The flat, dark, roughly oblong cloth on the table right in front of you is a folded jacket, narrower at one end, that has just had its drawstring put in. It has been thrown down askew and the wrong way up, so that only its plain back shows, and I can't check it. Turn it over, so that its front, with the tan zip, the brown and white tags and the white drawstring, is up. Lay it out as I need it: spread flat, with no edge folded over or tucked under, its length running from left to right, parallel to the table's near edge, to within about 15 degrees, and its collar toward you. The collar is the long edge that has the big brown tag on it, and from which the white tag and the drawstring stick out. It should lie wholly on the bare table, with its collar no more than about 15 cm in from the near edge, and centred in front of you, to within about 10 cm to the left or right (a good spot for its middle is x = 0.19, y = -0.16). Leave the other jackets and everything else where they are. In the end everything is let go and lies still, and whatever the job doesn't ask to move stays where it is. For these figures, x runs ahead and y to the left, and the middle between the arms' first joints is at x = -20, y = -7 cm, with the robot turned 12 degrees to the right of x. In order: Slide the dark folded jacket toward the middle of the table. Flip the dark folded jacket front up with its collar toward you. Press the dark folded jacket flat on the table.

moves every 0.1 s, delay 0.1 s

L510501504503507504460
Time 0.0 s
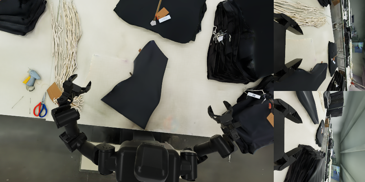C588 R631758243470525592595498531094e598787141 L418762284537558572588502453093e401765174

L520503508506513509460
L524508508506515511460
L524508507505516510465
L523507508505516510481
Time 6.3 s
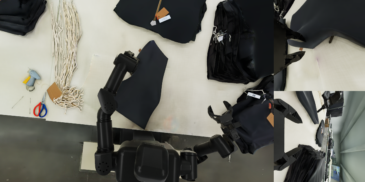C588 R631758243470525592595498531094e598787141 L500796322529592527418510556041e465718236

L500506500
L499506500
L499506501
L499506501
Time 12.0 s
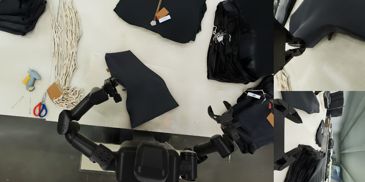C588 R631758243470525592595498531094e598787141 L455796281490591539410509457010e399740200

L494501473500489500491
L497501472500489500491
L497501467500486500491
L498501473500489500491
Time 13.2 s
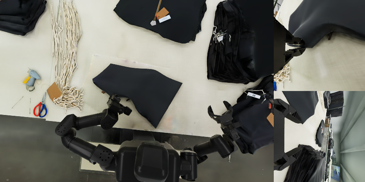C588 R631758243470525592595498531094e598787141 L455798246473592528446510416010e397737198

L502504479500490502491e522451545
L496501486501493503520e517461532
L493499492500497503520e509474516
L495488498500500502528
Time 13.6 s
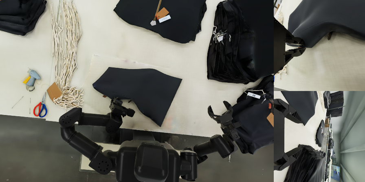C588 R631758243470525592595498531094e598787141 L456799241469592526454509412022e401725208

L500476501500501500518
L498476509500508500511
L495479518501516500500e476483468
L491484522500519499500e474486461
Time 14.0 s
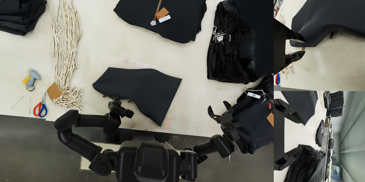C588 R631758243470525592595498531094e598787141 L455792243472592528443507418039e397719203

L490486524500519499500
L487489526501518499500
L486492525501518500500
L485494524500518500500
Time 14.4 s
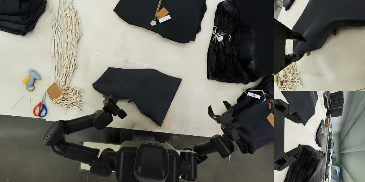C588 R631758243470525592595498531094e598787141 L451788252482592534422507438039e389717190

L485495525500519500500
L484495525500518499500
L484496525500518499500
L484497525500518500500
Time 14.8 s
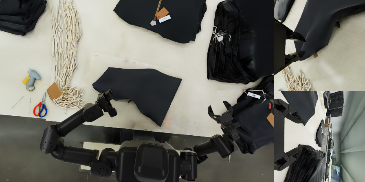C588 R631758243470525592595498531094e598787141 L445788261493593536407507463039e388716185

L484498524500518501500
L485499524500519500500
L485500524499519500500
L484500524499518501500
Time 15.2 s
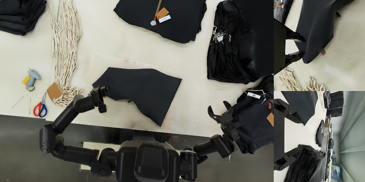C588 R631758243470525592595498531094e598787141 L440788270503593535401507491039e389714189

L484501524500518500500
L485502523499518500500
L486503520499516501500
L491502514500510501500e507501514
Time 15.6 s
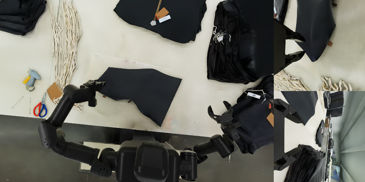C588 R631758243470525592595498531094e598787141 L434789279512594533402506518039e393711196

L493503510499511500500e506504511
L496504509499514499500
L496503508499511500500
L497503506499512500500
